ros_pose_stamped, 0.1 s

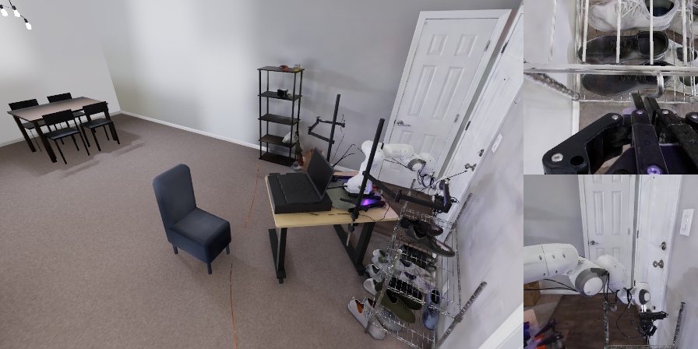R 633 -148 -186, -28 -39 -88, -80 60 -1, 6. Camera -1028 -1585 1211, 9 85 -52, 99 -11 0
pose: {position: {x: 0.6325, y: -0.1484, z: -0.1862}, orientation: {x: 0.434, y: -0.866, z: 0.116, w: 0.220}}
gripper: {position: 0.0058}

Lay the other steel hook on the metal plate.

pose: {position: {x: 0.6236, y: -0.1444, z: -0.1787}, orientation: {x: 0.424, y: -0.870, z: 0.111, w: 0.227}}
gripper: {position: 0.0000}
